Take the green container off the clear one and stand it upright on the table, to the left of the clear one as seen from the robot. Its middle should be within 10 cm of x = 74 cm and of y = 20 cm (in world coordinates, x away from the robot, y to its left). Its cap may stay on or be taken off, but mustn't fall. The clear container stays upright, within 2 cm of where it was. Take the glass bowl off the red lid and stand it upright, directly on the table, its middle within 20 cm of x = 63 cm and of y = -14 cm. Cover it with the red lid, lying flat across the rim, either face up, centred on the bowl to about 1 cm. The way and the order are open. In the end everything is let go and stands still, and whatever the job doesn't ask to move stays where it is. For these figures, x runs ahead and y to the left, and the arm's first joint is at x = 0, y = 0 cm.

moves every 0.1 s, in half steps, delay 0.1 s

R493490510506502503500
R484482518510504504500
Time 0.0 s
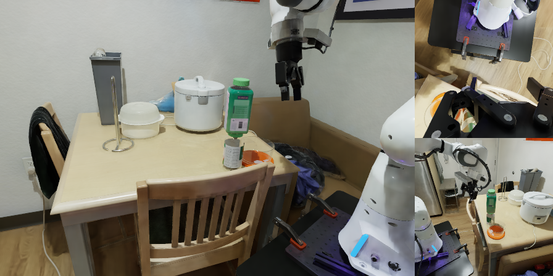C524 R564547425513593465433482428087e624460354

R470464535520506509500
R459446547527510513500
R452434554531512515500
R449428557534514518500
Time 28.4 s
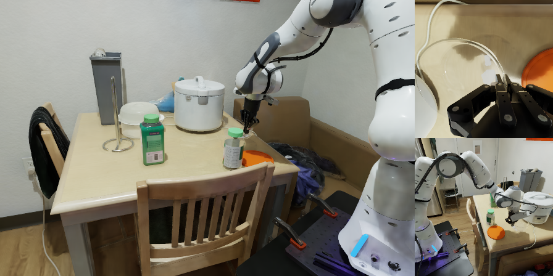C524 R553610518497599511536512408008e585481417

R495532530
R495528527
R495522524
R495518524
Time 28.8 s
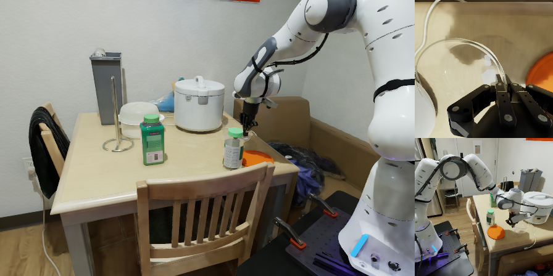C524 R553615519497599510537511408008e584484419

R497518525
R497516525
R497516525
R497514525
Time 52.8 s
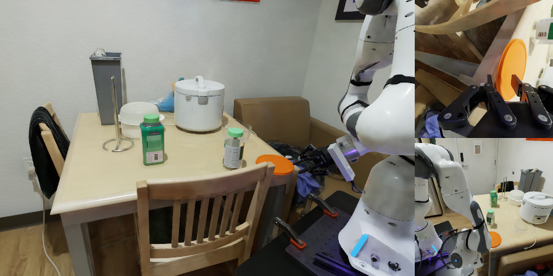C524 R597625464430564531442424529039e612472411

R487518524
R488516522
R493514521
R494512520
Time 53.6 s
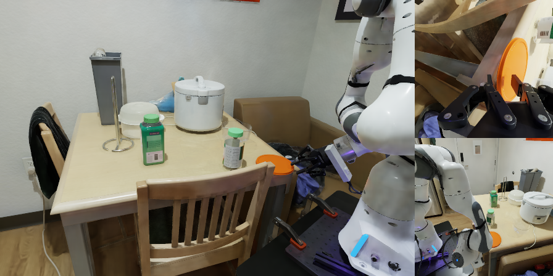C524 R595626466430564532442423528039e612473413

R498508510
R500506506
hold
hold
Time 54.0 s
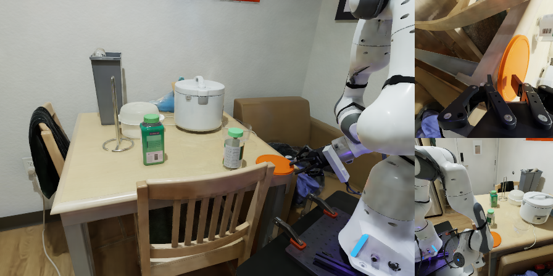C524 R595627467431564533442423528039e611474414

hold
hold
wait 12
R501496499500500500461
R501496499500500500461
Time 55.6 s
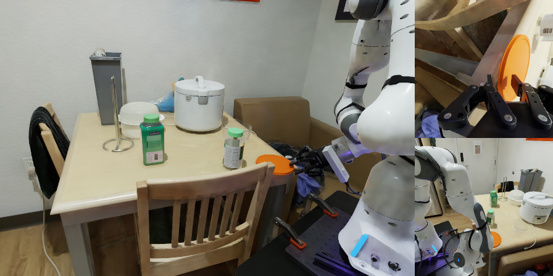C524 R595627467431564533442423528037e611474414

R500498497500500500463
R500498497500500500472
R500498497500500500481
R500500497500500500485
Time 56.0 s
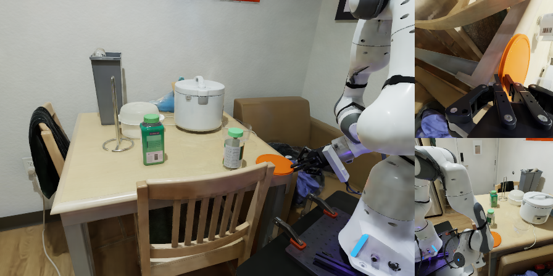C524 R595627467431564533442423527015e611474414

R500500497500500500485
R500500497500500500485
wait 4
R501492499
R501484499
R501468499
R500454500
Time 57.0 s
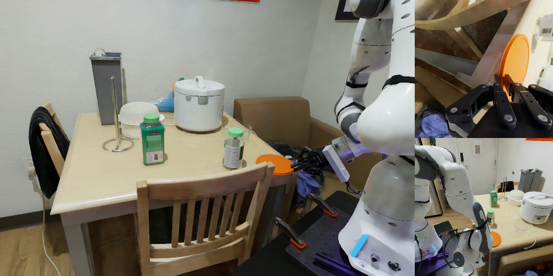C524 R595626467431564533442424527015e611473412

R499442499
R499436496
R499450496
R497466494
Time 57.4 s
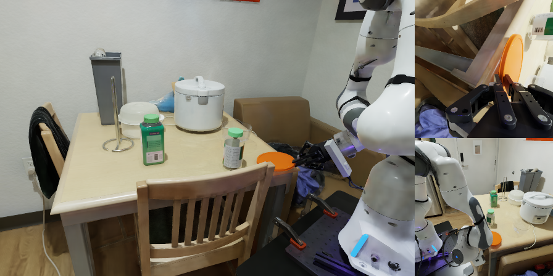C524 R596619468432564534441423526013e612469407

R494482494
R494492494494498503490
R494498494493498501490
R497498497
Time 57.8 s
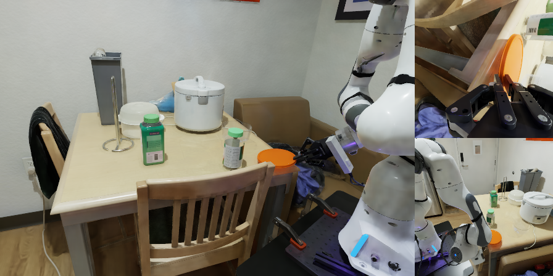C524 R595617467431564534442423527013e612467403

hold
R500498503
R501498504
R501500504
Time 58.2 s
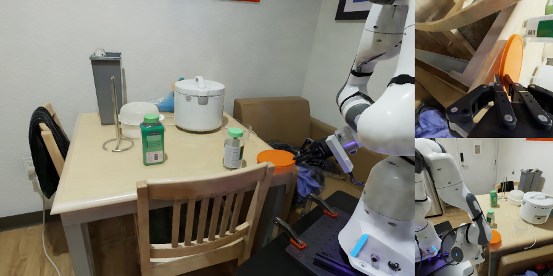C524 R595617466431565532442424528013e612467403

R501500504
R501500504
R501500504
R501502504
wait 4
R494490503
R489478505
R477460525
R465446542
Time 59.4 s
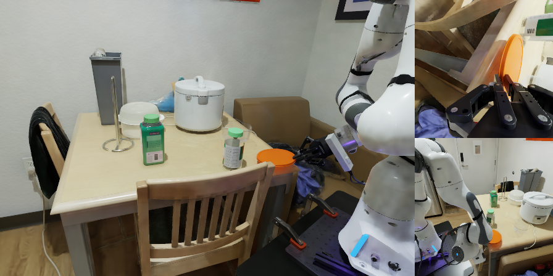C524 R594615468431565532442424528013e612466401

R458440560
R453442570503500503490
R453450573
R456456573
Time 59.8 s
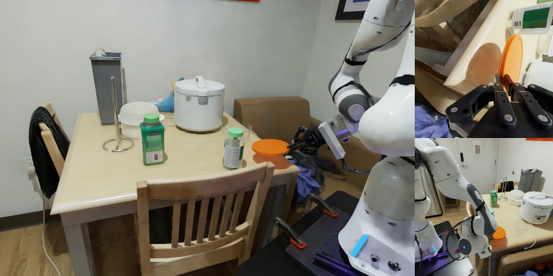C524 R589607477431564533442423528013e610465398

R458462574
R456464576
R455470577
R456476578
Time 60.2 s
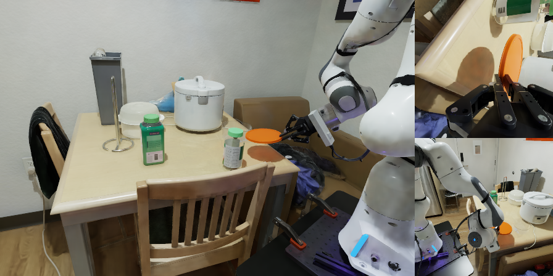C524 R583600488430563534443422527013e608465398

R455484580499498501490
R455494583
R455506585
R453514587
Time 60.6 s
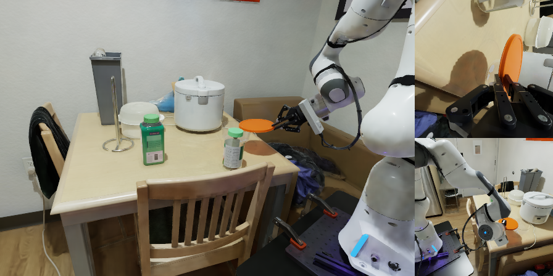C524 R576593501430562535444421526013e606466401

R453522590
R452526591499498501490
R450530592
R450534592
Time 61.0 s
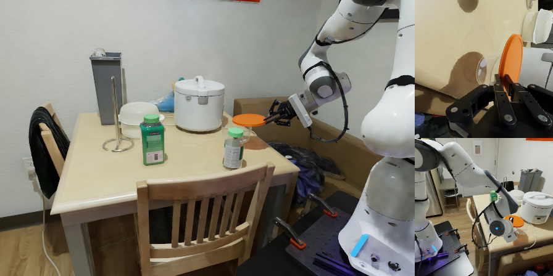C524 R570592513429562534444421526013e603470407

R453534590
R456534581
R462534570
R474532548
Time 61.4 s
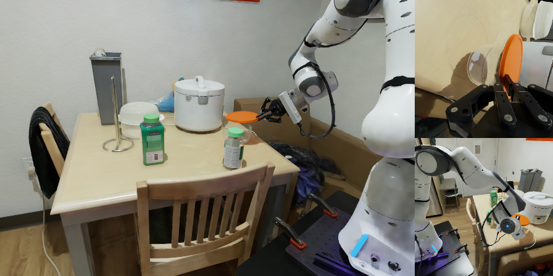C524 R565593524429562534444421526013e600475414

R478536538
R481538529
R481538527
R481536524
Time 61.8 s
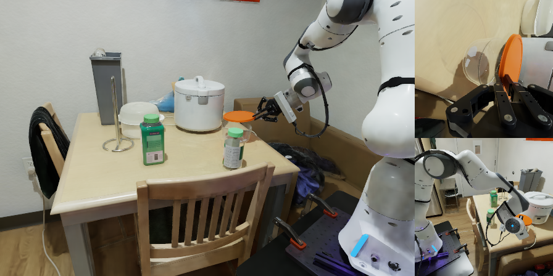C524 R563595529429562534444421526013e598478418

R484534518
R486536511
R487538507
R489540505
